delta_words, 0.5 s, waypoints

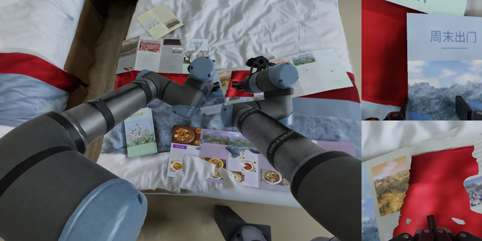R 248 721 378, -13 92 36, 98 17 -7, 0. L 79 726 352, 10 97 20, 97 -14 19, 61. Camera 738, -4 96 29, 100 4 0

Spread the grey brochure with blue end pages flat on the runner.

R close 1 L right 10 up 25 away 1 tipaway 2 tipright 9 close 1
